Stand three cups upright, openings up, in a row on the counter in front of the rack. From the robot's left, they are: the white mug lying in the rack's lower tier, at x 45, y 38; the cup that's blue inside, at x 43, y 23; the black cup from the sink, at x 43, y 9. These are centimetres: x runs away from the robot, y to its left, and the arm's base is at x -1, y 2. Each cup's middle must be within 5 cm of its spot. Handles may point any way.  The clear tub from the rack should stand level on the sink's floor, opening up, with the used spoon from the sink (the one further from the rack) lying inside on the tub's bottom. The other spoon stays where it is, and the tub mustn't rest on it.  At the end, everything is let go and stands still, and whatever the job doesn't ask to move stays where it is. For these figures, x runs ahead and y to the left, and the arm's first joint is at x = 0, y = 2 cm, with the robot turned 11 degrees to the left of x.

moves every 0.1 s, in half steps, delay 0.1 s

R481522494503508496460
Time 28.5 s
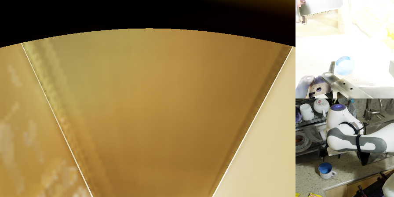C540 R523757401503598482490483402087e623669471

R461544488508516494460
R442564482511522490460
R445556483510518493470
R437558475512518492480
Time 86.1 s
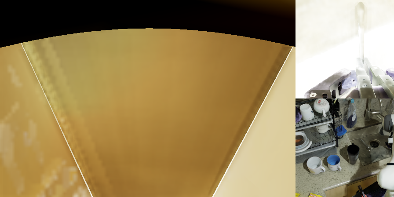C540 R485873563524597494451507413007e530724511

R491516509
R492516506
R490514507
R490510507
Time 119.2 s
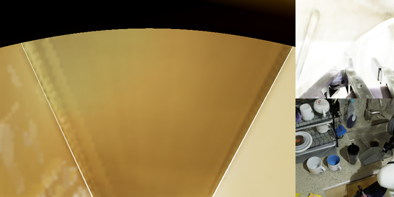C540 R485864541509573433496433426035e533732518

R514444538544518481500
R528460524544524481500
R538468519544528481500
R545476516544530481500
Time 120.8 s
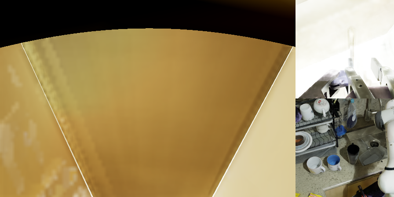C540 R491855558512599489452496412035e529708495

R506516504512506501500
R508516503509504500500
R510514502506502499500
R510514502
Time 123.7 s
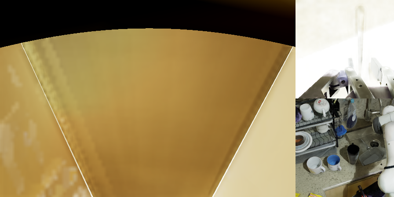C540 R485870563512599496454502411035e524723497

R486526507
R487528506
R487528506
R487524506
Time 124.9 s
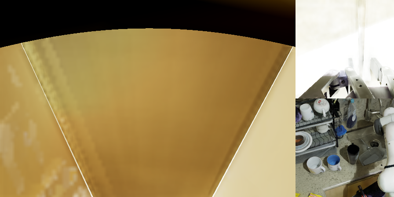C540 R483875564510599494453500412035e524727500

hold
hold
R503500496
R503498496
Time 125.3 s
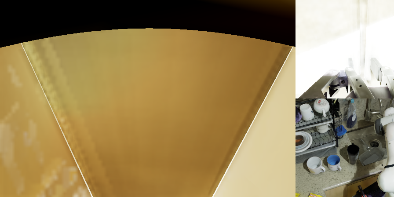C540 R483876565510599494454500411035e524728501

R503498496
R503498496
R503498496
R503498496
R503498496
R503498496
R503498496
R503498496499500498464
R503498496499500498464
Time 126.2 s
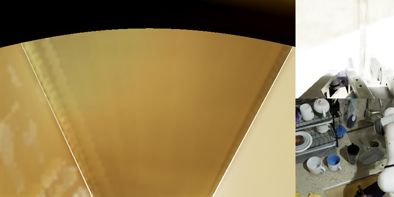C540 R483876565510599494454500411033e524728501

R503500496499500498468
R500500496500500500478
R500500496500500500488
R498500496500500500492
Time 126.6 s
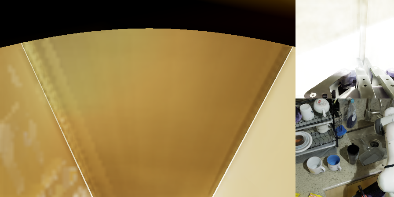C540 R483875565511599494455500411007e524727501

R498500496500500500492
R499500498500500500492
R499500498
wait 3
R510472488500508500492
R519444480500516500492
R528418444499530498492
R532394411498544496492
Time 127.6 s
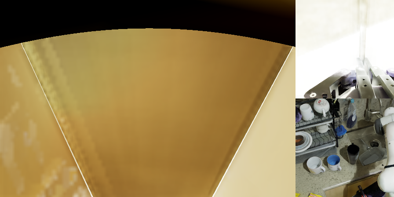C540 R484874563511599494452500412007e524725499

R528396393498548496492
R526406385496548497492
R525422396497544499492
R523442402500544500493
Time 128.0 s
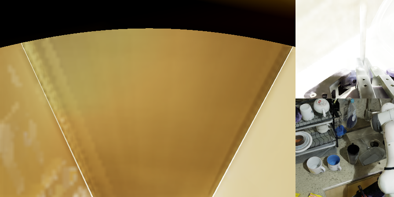C540 R485863550512599490436500423007e526714492

R521454405504544503493
R514464411504542505493
R508472412507542505493
R503478410510542506493
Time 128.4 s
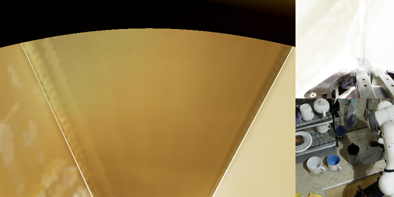C540 R486859535511599487423500436007e527706484

R497482408510542506493
R495488407510546506493
R492492406508550507493
R495492431508542507493
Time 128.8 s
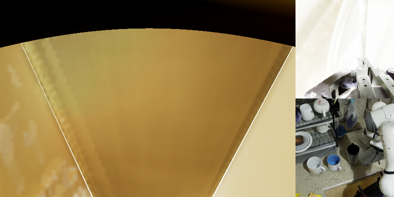C540 R484859520507599489412501452007e528703477

R498512454504544505493e498500472
R498530474501544502493e488518488
R498530492501536502493
R498542505503526501493
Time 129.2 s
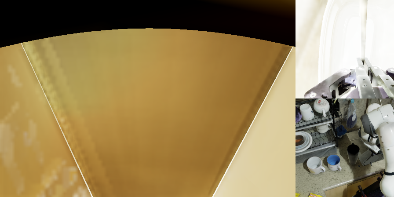C540 R484862511505599487405501470007e527703472

R493546512504518503493
R487548515504512503493
R486538518504510505493
R487534520504508505493
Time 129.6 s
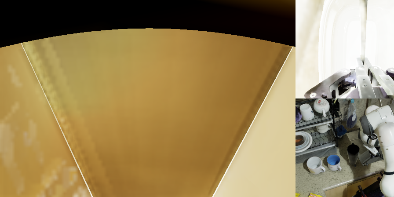C540 R485867509505599486403502476007e525706472

R486530518504508505493
R486528518504506505493
R486526518504506505493
R486526518504506505493
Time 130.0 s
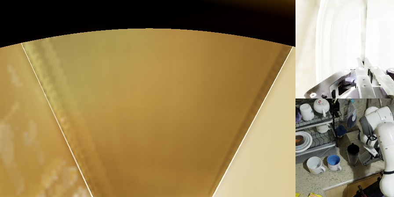C540 R485871509505599487403502477007e524710473

R486526518504504505493
R486524518504504505493
R486518518503504505493
R488512517503504505493
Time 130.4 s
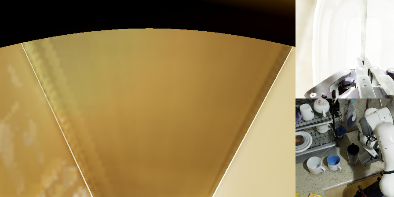C540 R485874509506599487403503477007e523712474

R489506519504504507493
R489504519504504507493
R488504517504504507493
R490504516504504505493
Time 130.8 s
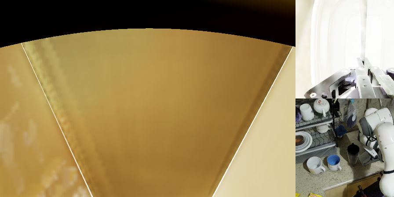C540 R485875510505599487402502478007e522713474

R491502513
R494502510
R495502504
hold
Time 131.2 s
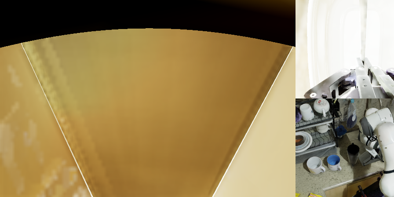C540 R483875512503599488402501479007e522713475

hold
hold
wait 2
R502500499500500500516
R502500499500500500516
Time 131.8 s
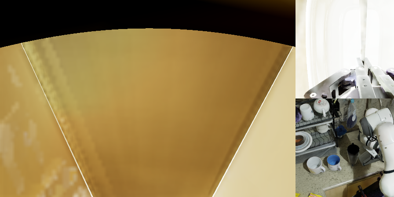C540 R483875512503599488402500480007e522713475

R502500499500500500516
R502500499500500500506
hold
hold
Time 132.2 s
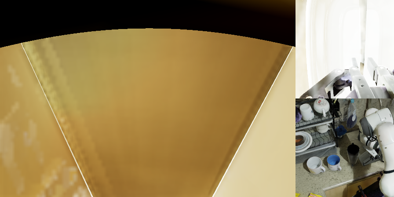C540 R483875512503599488402500480023e522713475

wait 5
R503474501
R503446501
R503420501
R506398499
R523374498
R540358496496500495500
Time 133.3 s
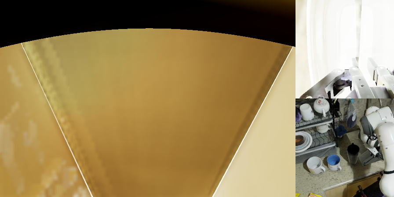C540 R481868514501600490402499479023e525708474

R556346497495502494500
R567340496495502494500
R573338493493504495500
R575340490491504495500
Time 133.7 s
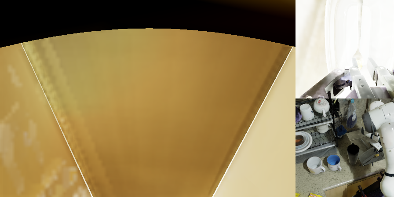C540 R485850518501600492402499478023e533695472

R564382480491504495500
R549424472491504495500
R536462469493504495500
R529484473495502494500
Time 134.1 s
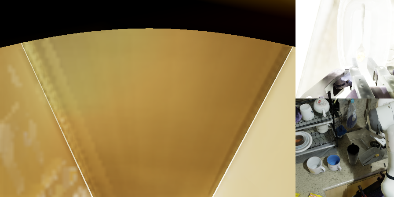C540 R490834519500600490402498478023e545683471

R525492479496502493500
R521492483496502493500
R515490486496502495500
R508488489
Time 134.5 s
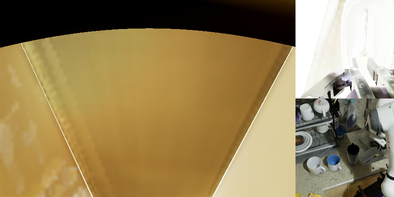C540 R493834517503599489402500479023e547681471

R505490496
R502492499
hold
hold
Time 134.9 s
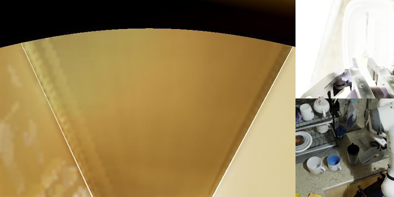C540 R494832516503599488402500479023e548680471

hold
R498504501
R498504501
R498504501
R498504501
R498504501
R498504501
R498504501
R498504501
R498504501
R498504501
R499504503
R499504503
R497504504
R497502504
R497500504
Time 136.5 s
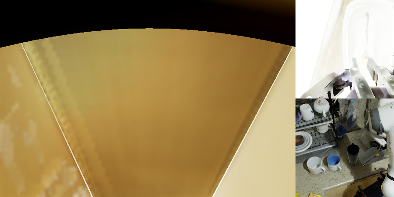C540 R494832516503599488402501479023e548680471

R495500504
R495500504
R495500504
R497500504
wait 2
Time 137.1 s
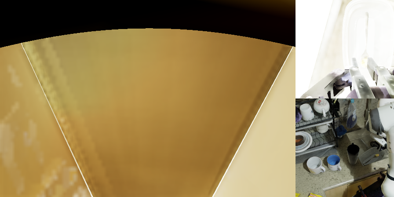C540 R494832516503599488402501479023e548680471

hold
hold
hold
hold
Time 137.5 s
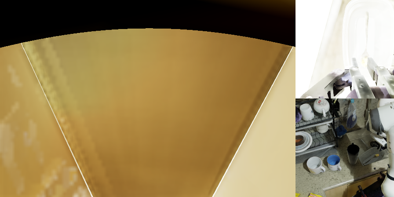C540 R494832517503599488402501479023e548680471

hold
hold
hold
hold
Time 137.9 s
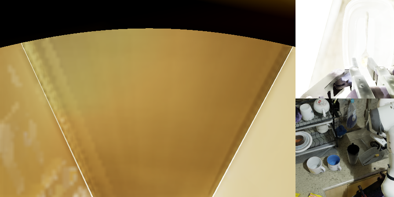C540 R494832516503599488402501479023e548680471

done
